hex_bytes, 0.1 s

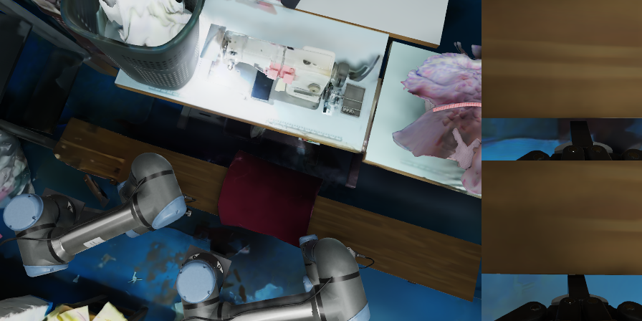R 447 1742 -104, 19 96 18, 95 -14 -28, 0. L -260 1743 130, 19 97 18, 95 -13 -28, 0. Camera 2155, 0 98 20, 100 0 0

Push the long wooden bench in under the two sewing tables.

7F37FC7FA800800800FFB7E07FC7FD800800800FFF
